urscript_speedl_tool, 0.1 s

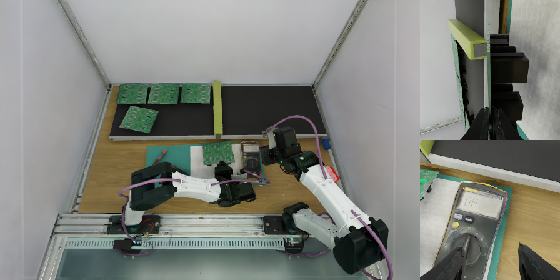R 223 793 421, -17 78 60, 96 0 27, 41. L 50 848 386, -5 39 92, 5 92 -39, 2. Camera 950, 0 86 51, 100 0 0

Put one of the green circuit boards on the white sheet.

speedl(in_tool([0.000, 0.000, 0.000, 0.00, 0.00, 0.00]), a=5) # right
rq_move(140) # right
speedl(in_tool([0.000, 0.039, 0.003, -0.02, 0.02, 0.09]), a=5) # left
rq_move(255) # left
